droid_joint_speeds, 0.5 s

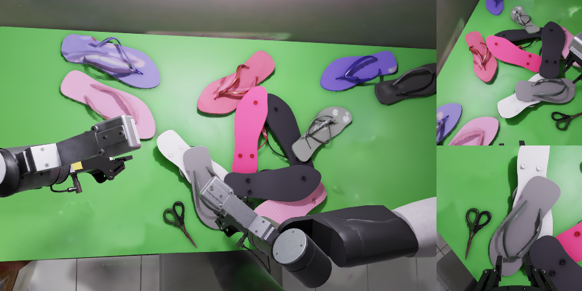R joints 49 22 -95 -118 112 37 -71, 210 80 132, 17 29 -94, 74 -67 -7, 31. L joints -71 93 90 -111 -39 17 -55, 331 286 246, 15 -52 -84, -96 -29 1, 21. Camera 302 203 848, 7 -15 -99, -1 -99 15

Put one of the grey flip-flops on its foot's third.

[0.15, -0.12, -0.18, 0.09, 0.12, -0.22, 0.02, 0.55, 0.00, 0.00, 0.00, 0.00, 0.00, 0.00, 0.00, 0.69]
